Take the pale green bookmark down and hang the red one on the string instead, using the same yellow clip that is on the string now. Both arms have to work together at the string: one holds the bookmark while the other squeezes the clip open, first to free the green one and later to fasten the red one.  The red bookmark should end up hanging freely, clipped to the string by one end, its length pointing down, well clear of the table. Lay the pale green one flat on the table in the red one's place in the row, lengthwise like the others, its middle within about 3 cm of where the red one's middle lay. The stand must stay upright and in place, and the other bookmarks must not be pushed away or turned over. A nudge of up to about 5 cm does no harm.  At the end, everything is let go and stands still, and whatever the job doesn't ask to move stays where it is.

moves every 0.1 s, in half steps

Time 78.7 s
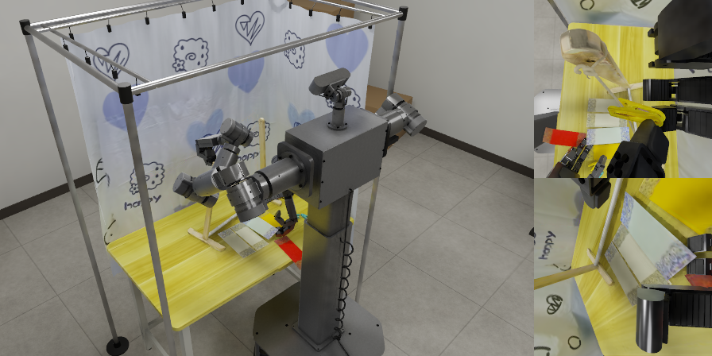C534 R507838671412546513470426561118e578754673 L452762666532594488411534530000e447744584

R496502502
hold
hold
hold
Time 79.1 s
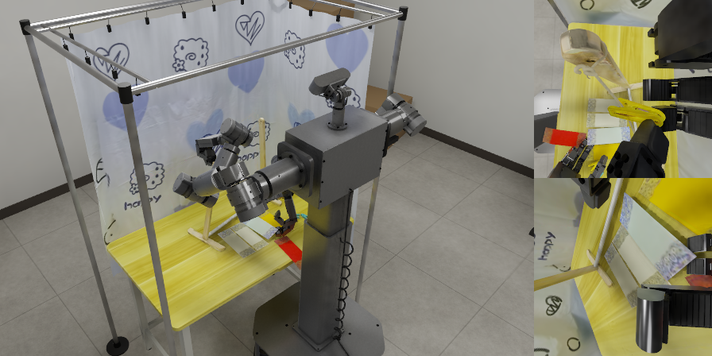C534 R507838671412546513471426561118e577754673 L452762666532594488411534530000e447744584

hold
hold
R509500492500500497505
R519498487501500493500
R523498485501500490500
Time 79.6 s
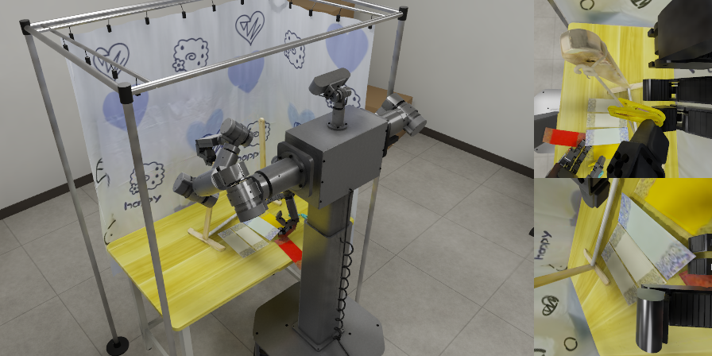C534 R509838670414549514468427561121e578754672 L452762666532594488411534530000e447744584

R522500487499500492500
R519500490501500493500
R518500491501500493500
R516500490500500494500
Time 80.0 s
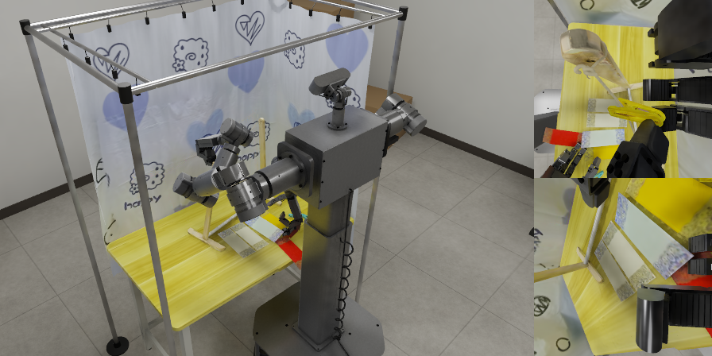C534 R513838668416553514464429560121e578755671 L452762666532594488411534530000e447744584

R512498492501500496500
R512500492501500496500
R511500493501500496500
R511500493501500496500
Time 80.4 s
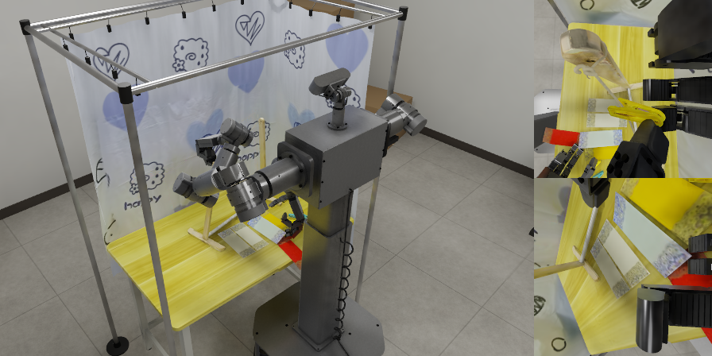C534 R516838666418556514462430560121e578755670 L452762666532594488411534530000e447744584

R509500495
R508500494500500497500
R504498495
R511486499501500493500
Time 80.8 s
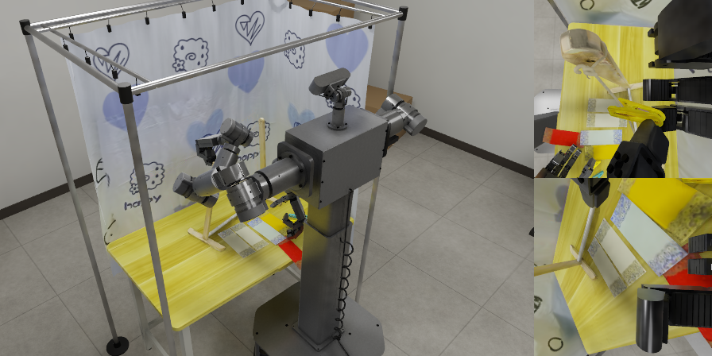C534 R518837665420558514460431560121e578756669 L452762666532594488411534530000e447744584

R518472497500500487500
R510480498501498493500
R501496498
R500502500
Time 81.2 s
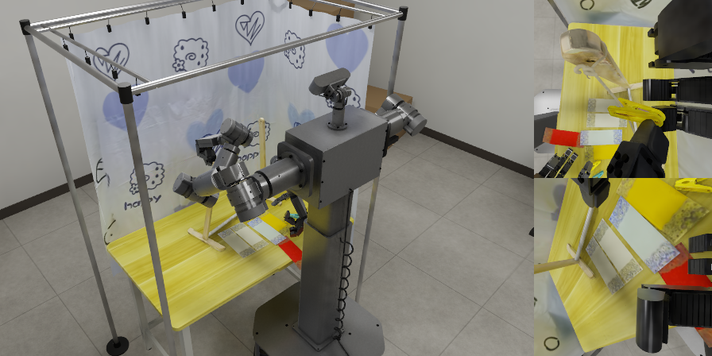C534 R519834664422562513457432560121e577755668 L452762666532594488411534530000e447744584

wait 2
R497502500502516504500
R494506498504530508500
R495508496502532510500
R494506498504534511500
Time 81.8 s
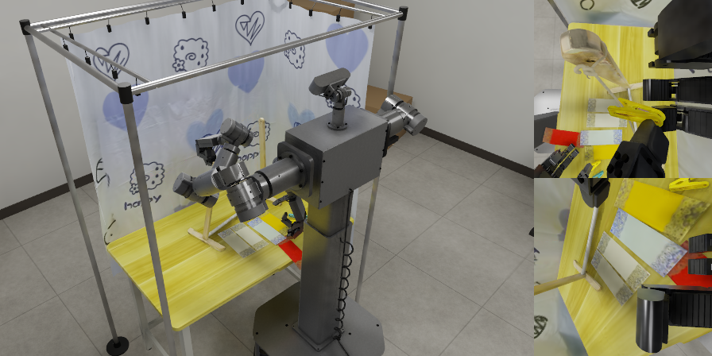C534 R518835664423557528471429564121e580758667 L452762666532594488411534530000e447744584

R497506500502534510500
R499504502501534508500
R497504503501534508495
R496502502501532508500
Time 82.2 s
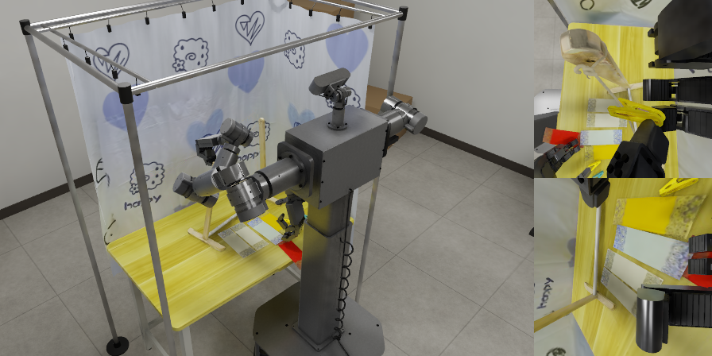C534 R518836665431551551496427568118e585763664 L452762666532594488411534530000e447744584

R497502503501534508477
R496502505499534510482
R495502503498534509500e515512504
R495502503496532507493e512510507
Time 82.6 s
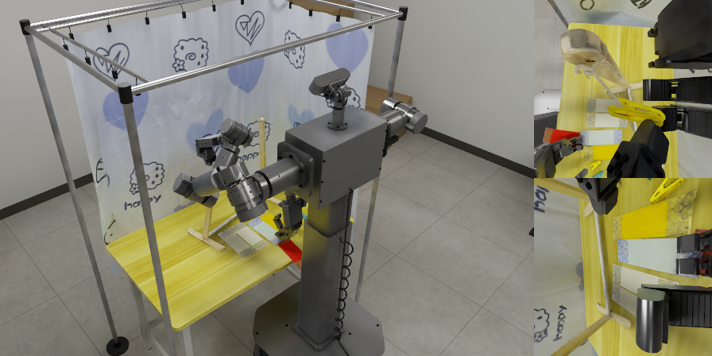C534 R517836665443548566516427567093e588766662 L452762666532594488411534530000e447744584

R492502506495532509492
R494502508495534509500
R491502508495534509500
R491502508495534509500
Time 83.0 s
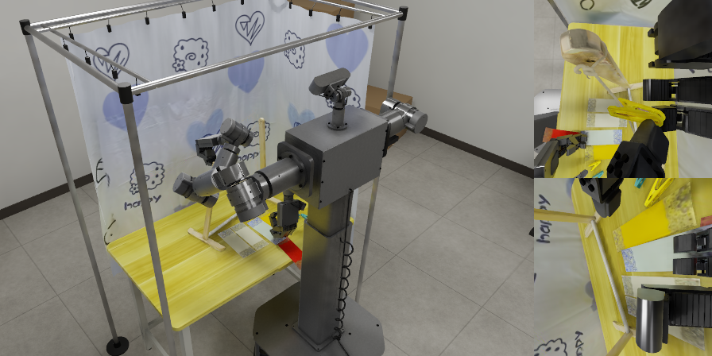C534 R515836667460547579540432561084e590768661 L452762666532594488411534530000e447744584

R489502509494534510500e514510509
R488504511493532512500e513510516
R488506514492532509500
R488504514491532511500
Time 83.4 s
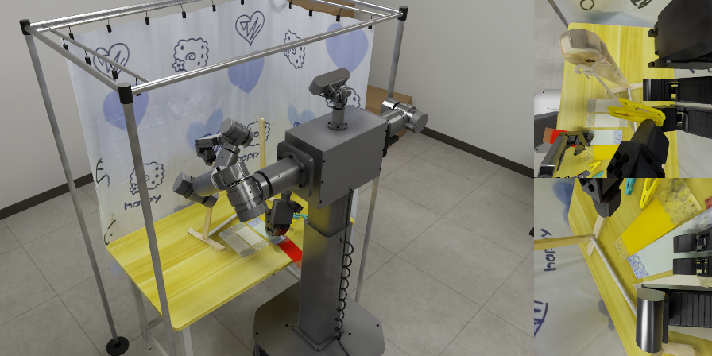C534 R513837670477550584560439552084e593769662 L452762666532594488411534530000e447744584

R486504514491532511500
R486506514489532509500e510506516
R487508518488532511500e513508522
R486508520490530512500
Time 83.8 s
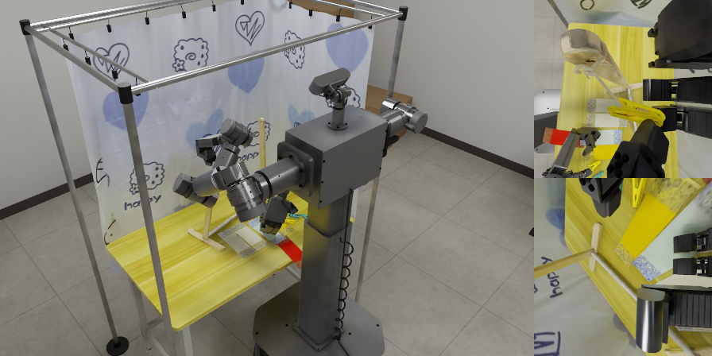C534 R510838673493555583575448541084e595771664 L452762666532594488411534530000e447744584

R486508517488530511500
R486510517485530511500
R486510517484530513500e514508512
R487510515484530513500e515510513
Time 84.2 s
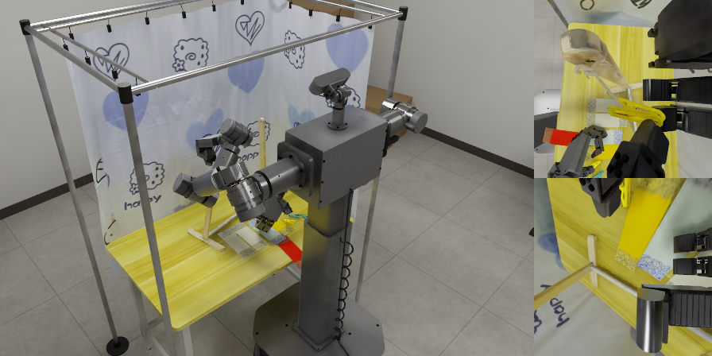C534 R507840676505563577586458528084e596772664 L452762666532594488411534530000e447744584

R490510515485530511500
R488510514485530511500
R490512512484530513500
R491512511481528513500e516508506
